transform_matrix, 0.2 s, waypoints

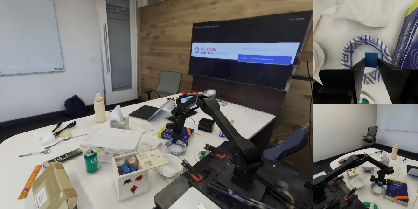R 468 -157 64, 10 18 -98, 53 -84 -10, 26. Camera -87 566 659, 67 -65 -35, -68 -73 4
matrix: 0.842 0.531 0.098 0.468 0.509 -0.841 0.180 -0.157 0.178 -0.102 -0.979 0.064; gripper: 0.026

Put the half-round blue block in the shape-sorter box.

matrix: 0.890 0.449 0.077 0.457 0.432 -0.886 0.168 -0.112 0.143 -0.116 -0.983 0.100; gripper: 0.020
